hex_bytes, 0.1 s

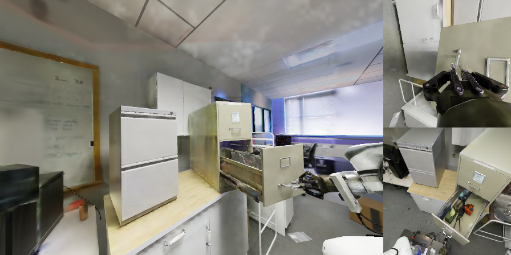R 542 319 634, -67 35 66, -22 -94 28, 13. Camera 540, 0 -2 100, 100 3 0

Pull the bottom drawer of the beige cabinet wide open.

84B7C37548018137FDFEA
